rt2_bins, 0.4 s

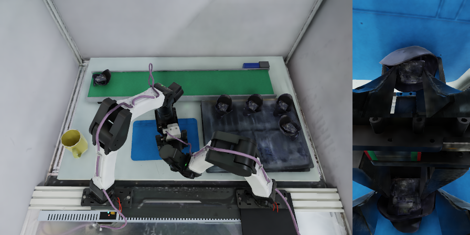R 269 60 31, 95 20 -24, 21 -98 2, 76. L 273 65 46, -1 -4 -100, 17 -98 4, 39. Camera -173 9 950, 50 2 -86, 1 -100 -2

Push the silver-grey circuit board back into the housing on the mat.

0 129 129 129 131 125 126 68 127 128 130 129 127 128 171
